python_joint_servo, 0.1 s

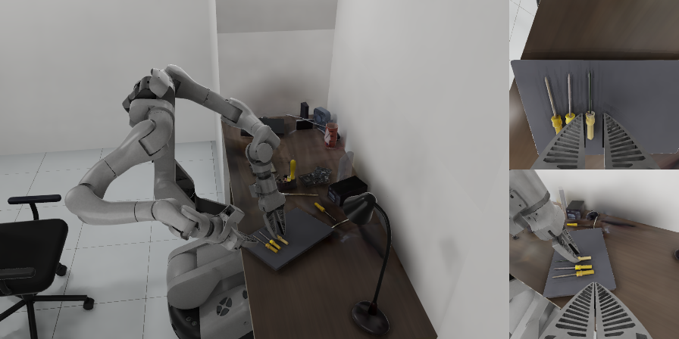R joints -150 -24 66 -141 32 -38 55, 287 -401 141, 66 35 -67, 47 -88 0, 0. L joints 22 -8 76 -74 69 -67 -58, 402 -266 49, 20 -31 -93, 84 54 0, 30. Camera 122 -1543 1239, 12 82 -56, 99 -14 0
right.servo_j([-2.618, -0.414, 1.150, -2.463, 0.557, -0.661, 0.952])
right.gripper.move(0.000)
left.servo_j([0.380, -0.146, 1.320, -1.286, 1.201, -1.175, -1.010])
left.gripper.move(0.030)

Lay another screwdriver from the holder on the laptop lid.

left.servo_j([0.309, -0.139, 1.386, -1.291, 1.115, -1.124, -1.009])
left.gripper.move(0.033)
